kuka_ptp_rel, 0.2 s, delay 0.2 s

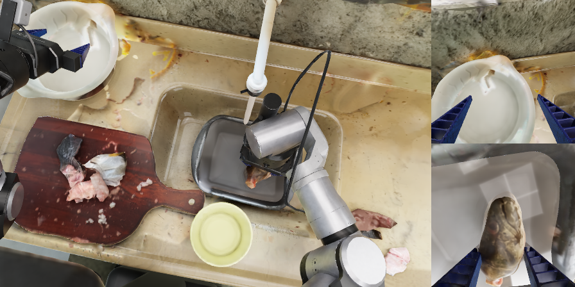R joints -55 -53 47 -82 -70 87 -46, 395 -268 49, 0 0 -100, -16 -99 0, 57. L joints -43 20 12 -119 21 100 83, 535 213 307, 80 -15 -59, -16 -99 3, 103. Camera 198 -178 962, 26 4 -97, 20 -98 1

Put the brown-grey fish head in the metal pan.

R: PTP_REL {A1 -0.14, A2 0.08, A3 0.16, A4 -0.21, A5 0.33, A6 0.19, A7 0.54}
R: GRIP(74.1)
